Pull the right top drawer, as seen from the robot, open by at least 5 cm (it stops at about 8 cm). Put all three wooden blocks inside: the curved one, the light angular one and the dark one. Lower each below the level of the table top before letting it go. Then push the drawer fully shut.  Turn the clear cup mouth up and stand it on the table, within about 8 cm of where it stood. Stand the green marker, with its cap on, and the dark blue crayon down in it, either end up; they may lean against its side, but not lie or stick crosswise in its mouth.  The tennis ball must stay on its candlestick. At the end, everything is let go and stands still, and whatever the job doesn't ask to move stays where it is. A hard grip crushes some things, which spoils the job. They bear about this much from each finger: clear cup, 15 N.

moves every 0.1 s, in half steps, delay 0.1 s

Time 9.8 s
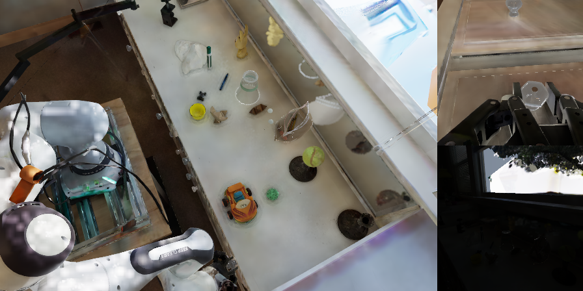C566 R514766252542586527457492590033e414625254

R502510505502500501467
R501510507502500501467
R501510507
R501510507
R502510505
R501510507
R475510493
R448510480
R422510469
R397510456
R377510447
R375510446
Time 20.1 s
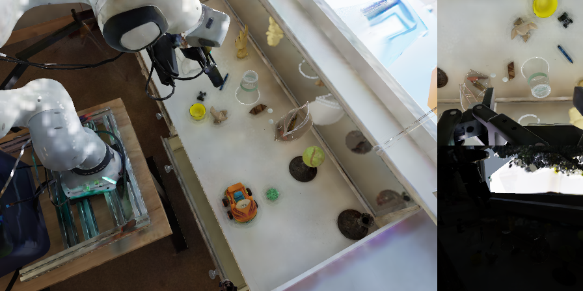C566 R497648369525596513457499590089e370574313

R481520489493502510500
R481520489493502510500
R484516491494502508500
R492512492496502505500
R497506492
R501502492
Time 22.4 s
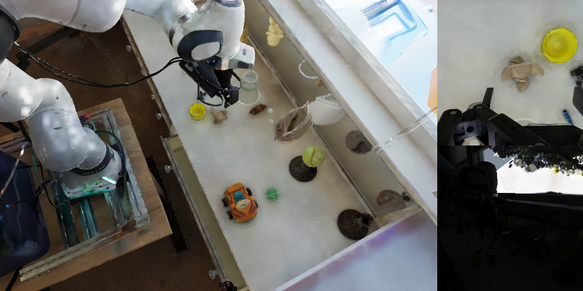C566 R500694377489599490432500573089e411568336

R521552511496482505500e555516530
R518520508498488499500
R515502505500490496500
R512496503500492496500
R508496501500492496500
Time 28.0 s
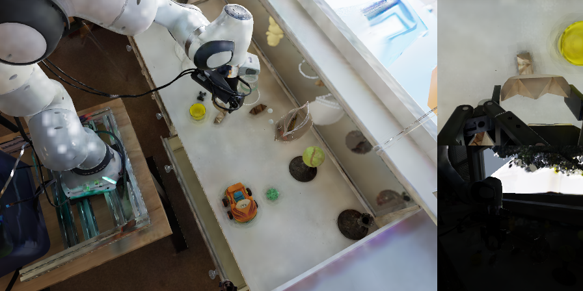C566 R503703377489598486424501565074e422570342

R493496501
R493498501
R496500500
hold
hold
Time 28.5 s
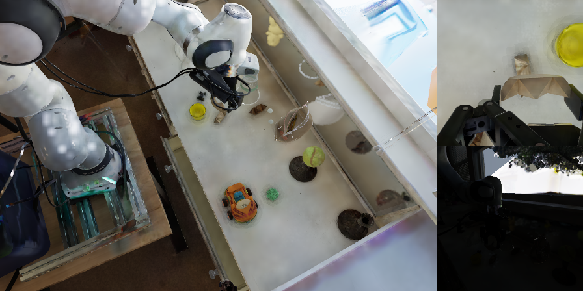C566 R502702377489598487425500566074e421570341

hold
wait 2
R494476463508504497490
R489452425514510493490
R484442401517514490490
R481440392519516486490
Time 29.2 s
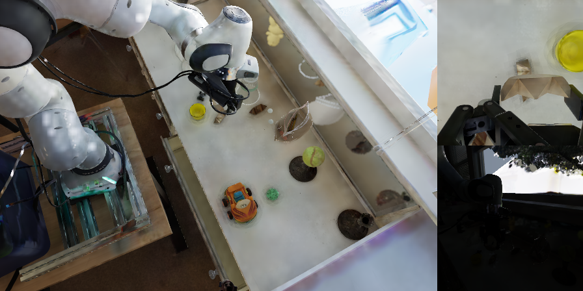C566 R501698371489599491427498568074e416569337

R477448401519516486490
R477468407521516487490
R478484410521516487490
R481496407520516489490
R484506406520516489490
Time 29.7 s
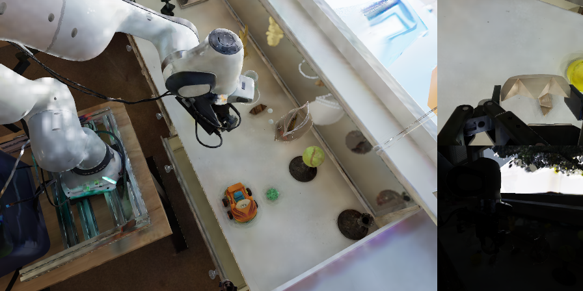C566 R497692352493600504434493575074e401567327

R486510407520516489490
R488512406520516489490
R493508431515512491490
R493506430513514490490
R495506426515516491490
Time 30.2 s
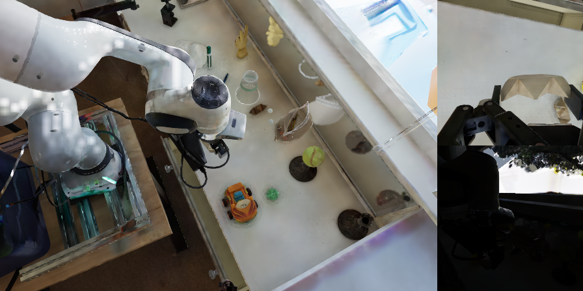C566 R494694337497599516441486580074e394567321

R494510413517518492490
R497506427512514492490
R496510424511514490490
R497514422511514490490
R495518411514516488490
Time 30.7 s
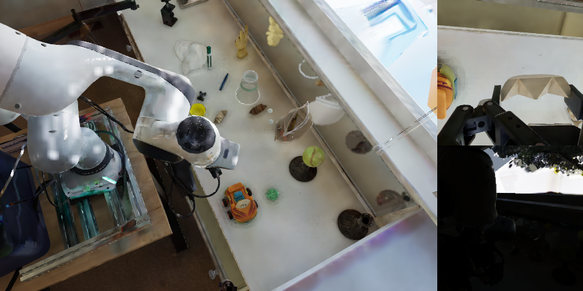C566 R491697322502596527448478583074e391568318

R497514427510512491490
R498522423509512489490
R499532421507512488490
R498542410506514485490
R498536425502510490490
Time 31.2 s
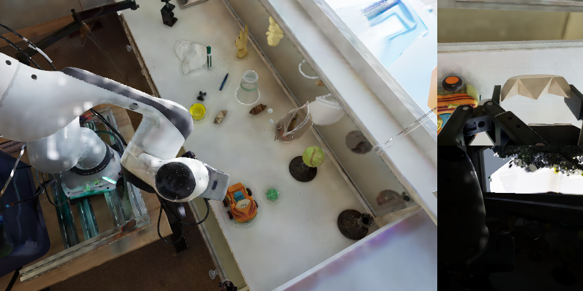C566 R488701310511593535453474584074e392568315

R498544423502510490490
R502550420500510489490
R502560409501512487490
R501550422497508492490
R503556418495508491490
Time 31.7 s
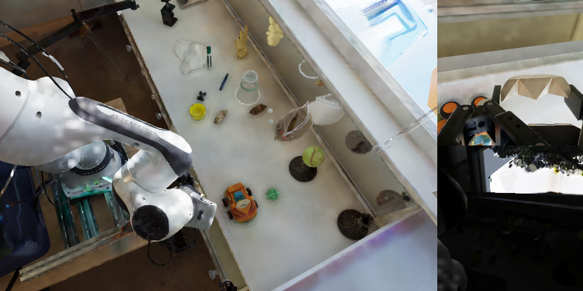C566 R486708301520589541456471585074e398568313

R509558414495508491490
R510562406495508491490
R513578414491506496490
R518588429487502499490
R521590441485498504490
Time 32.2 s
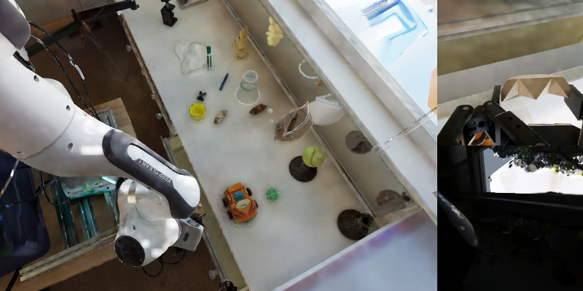C566 R486720295533584544460470587074e420571320

R521600461483494508490
R521604476487494510490
R522606485490496509490
R517582481491496507490
R520582485493496506490
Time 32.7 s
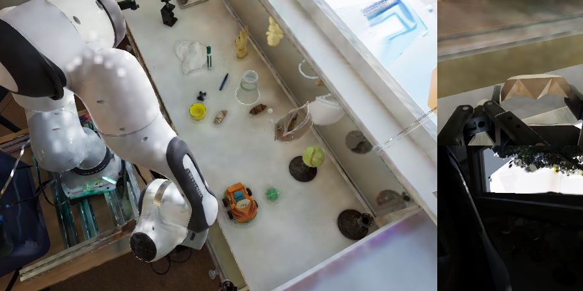C566 R488734297530586541460472587074e443580331

R528582490494498504490
R534590497
R525574491495498502490
R516554483495496502490
R511532474
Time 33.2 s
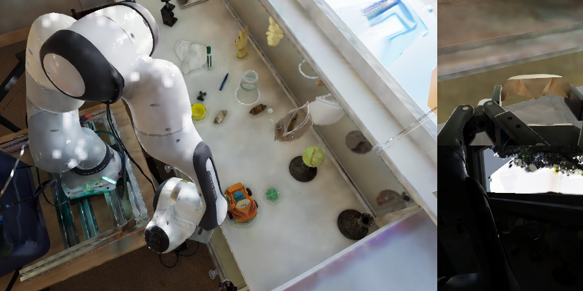C566 R491746301529587541459473587074e455589334

R512518472496498500514
R512510472496500498513
R511508474498500499513
R507508479497500501507
R504508486
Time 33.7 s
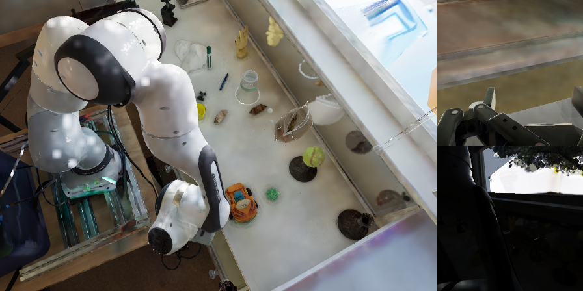C566 R493748298529587539459474588087e458591334

R500508496
R499504502
R498502504
hold
R497498501
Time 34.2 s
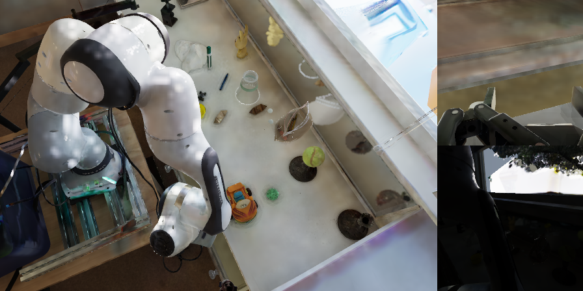C566 R493749297528588539459474587087e458592334

R497496501
R485456485
R475418467
R471378455
R473350458502506496500
R472338468503508493500
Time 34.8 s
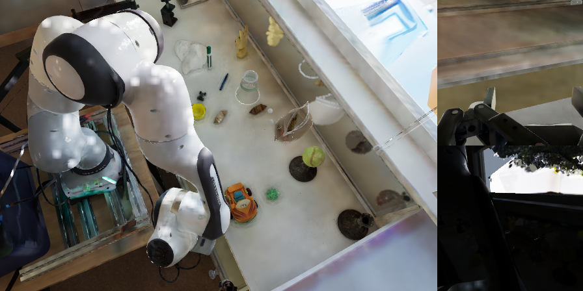C566 R489738288524589538457475587087e450586331

R471336481506508492500
R482382505506508492500
R495426526509508489500
R500466539508506491500
R498490534505504498500
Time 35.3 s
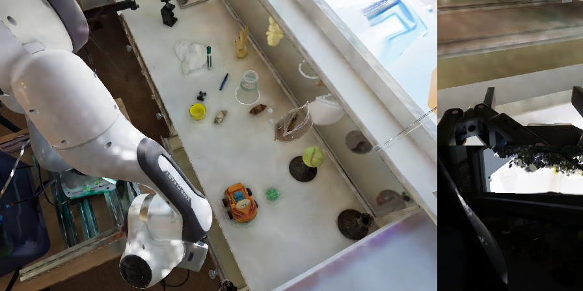C566 R486718282528588539457475587087e427572323

R498498525
R498500519
R499498513
R499496506
R500494500
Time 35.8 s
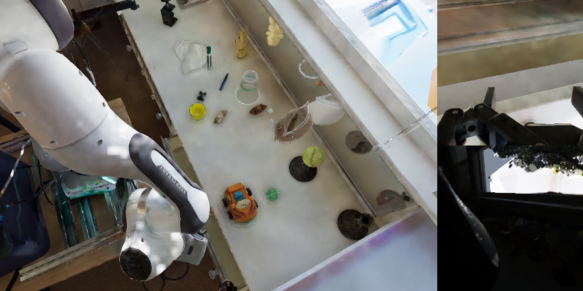C566 R486718286527588539459474587087e423570321

R501496498
hold
hold
hold
hold
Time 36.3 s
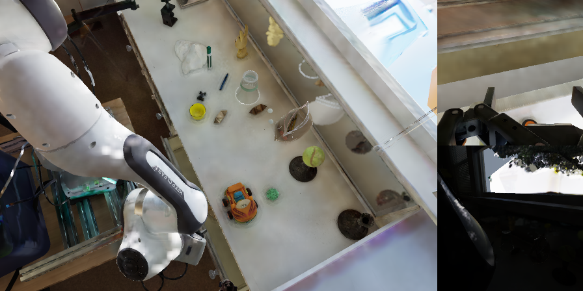C566 R485718286528588539459474588087e418570319

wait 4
R503488523497506503500
R509474550495512507500
R518458580498518506500
R528444601502522501500
R528436606503524497500
R522436596501524498500
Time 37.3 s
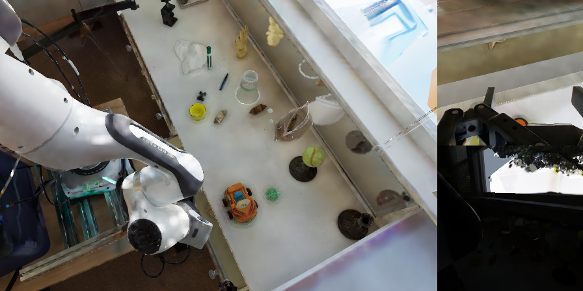C566 R489712298524592532470476592087e404568315

R512444592499526502500
R506454592498526506500
R501464590498526510500
R498476591496528514500
R496484590495530515500
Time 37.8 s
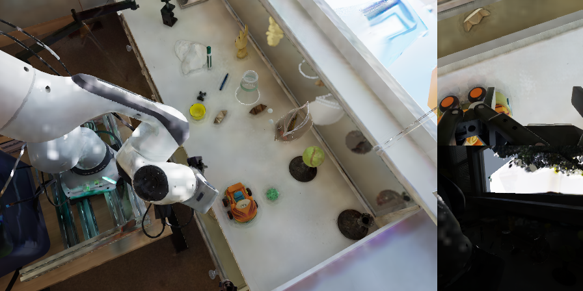C566 R494703315526593525485478596087e392568318

R495492587495530515500
R493498586495530517500
R493504586494532519500
R493506582494532519500
R495508583493532521500
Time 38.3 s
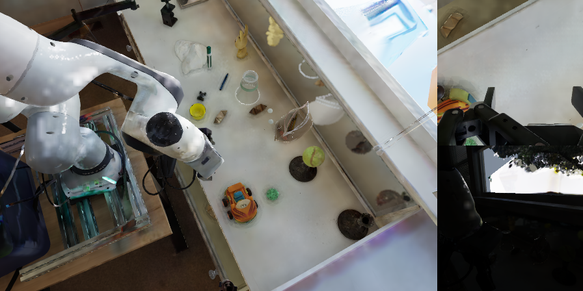C566 R496700332523596518503481598087e390567325

R497510582493534521500
R501510579494532524500
R504512582493532525500
R505516585494532528500
R506520581494532528500
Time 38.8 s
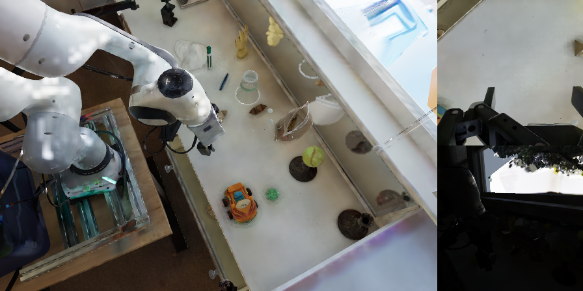C566 R499698350519598509525486596087e393567332

R506530583494532530500
R506538583494532530500
R507542579494530530500
R503540558495522526500
R502540546496518524491
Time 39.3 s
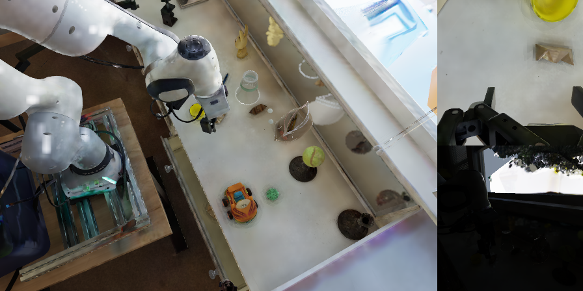C566 R501699364513599504540491591087e400567336

R499540539495516522492
R496538535495516522494
R494536534496514520500
R492534529496512520500
R490532522496510520500
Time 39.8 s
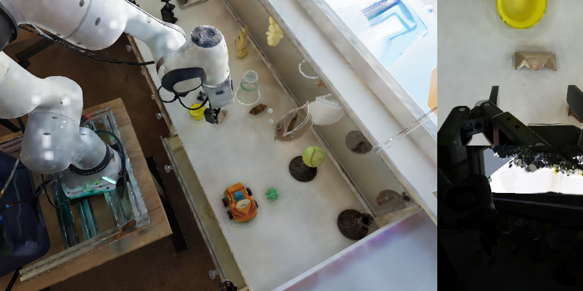C566 R503702371509600502548494588078e408567338

R489530519497508518500
R490530518497508518500
R488530517497508518500
R487528516495508517500
R486526512495506515500
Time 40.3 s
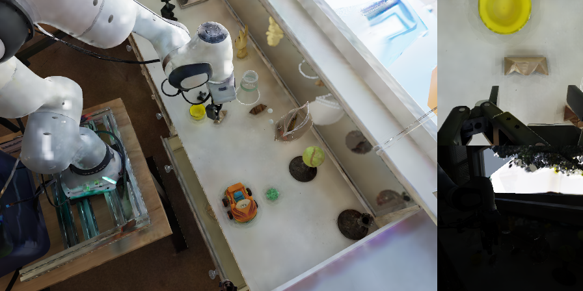C566 R504704375507600502551495586078e412568339

R484524506495504515500
R481522503495504515500
R482522501495502515500
R480522500496502514500
R480522500498502514500
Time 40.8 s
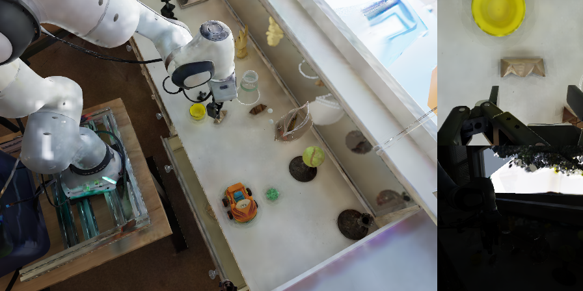C566 R504705376505600501552497585078e414568339

R485518500497502512500
R491512501499502508500
R497506501
hold
hold
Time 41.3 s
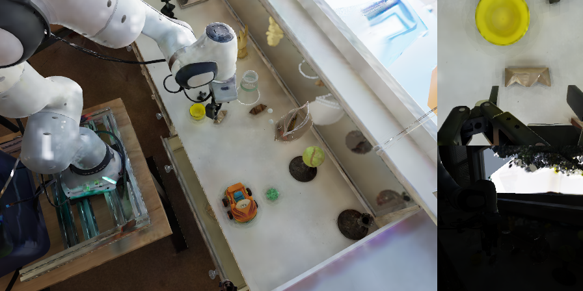C566 R502707376500600500553500585078e417569339

hold
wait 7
R498528499
R500558500
R500586500
R501584503503502499500
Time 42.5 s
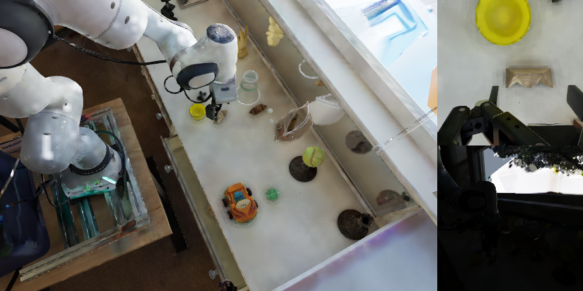C566 R502712376500600498553501585078e421570339

R503572503
R506554502
R506534501
R508522501
R508514501
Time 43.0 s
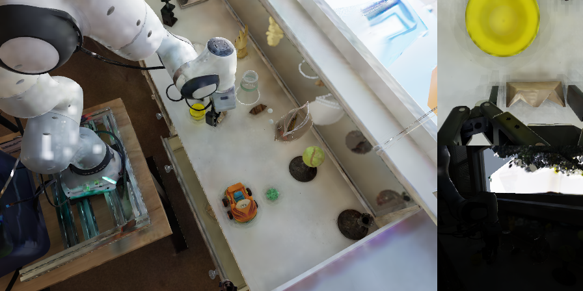C566 R502719376499600499554501584078e427572339

R508510501
R508510501
R508510501
R504512502501500498460
R501510503500500500460
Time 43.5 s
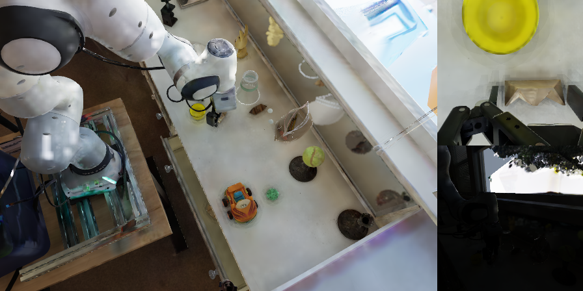C566 R503720375500600500554500584076e428572339

R498506504500500500460
R498502504500500500460
R498502504500500500460
R498502504500500500460
R498502504500500500460
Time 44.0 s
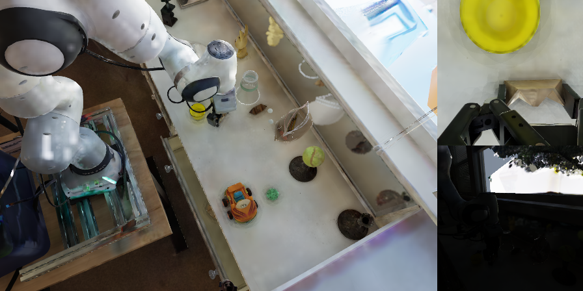C566 R503721375500600500554500584064e428572339

R498502504
R498502504
R498502504
R498502504
R498452504
R498404504
R497404501
R492418499
R486448496
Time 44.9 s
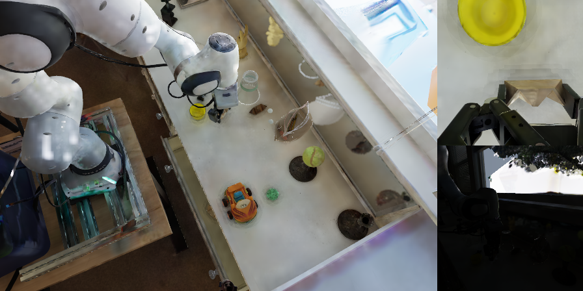C566 R505711376502600500555499583064e424571339

R482472497500496504490
R481484494500496504490
R481486494500496504490
R485486494
R489488495
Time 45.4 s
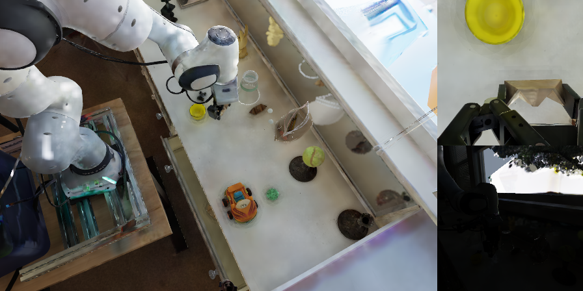C566 R503709377500600500554500584064e420569339

R494492493
R496496494
R501500494
R502502496
hold
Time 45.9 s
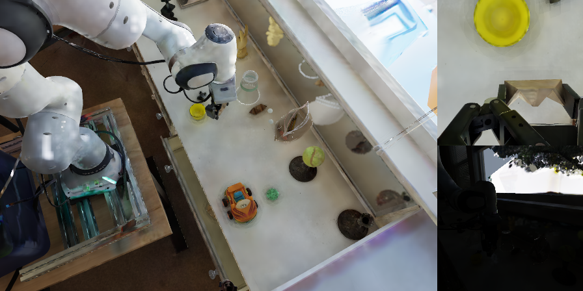C566 R502708376500600500554500584064e417569339

R504502502
R503502503
R503502503
R503502503
R504502502
R504502502
R504502502
R498490475502492501490
R492478449504484502490
R488466423504478502490
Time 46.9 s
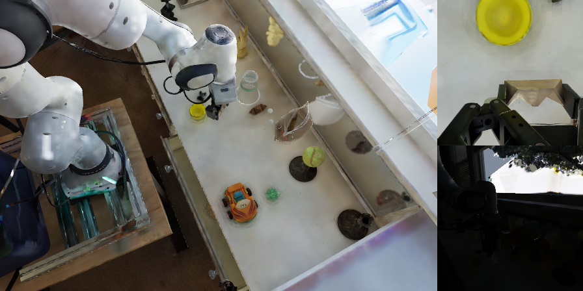C566 R503708373499600501550499587064e415568338

R484464426502482501490
R478464421503480497490
R472466418506478496490
R468468408506474496490
R473474427503480497490
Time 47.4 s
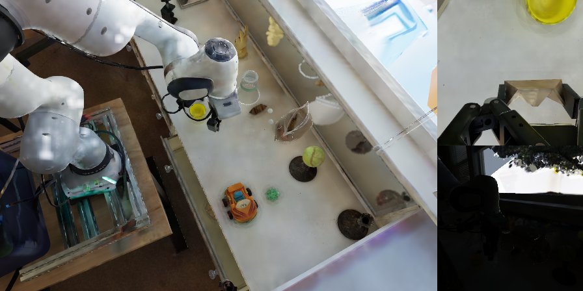C566 R501703360500600505539496592064e409567336

R472482425507478494490
R472488425509476493490
R471494411513472490490
R477494427510480491490
R480498426512478488490
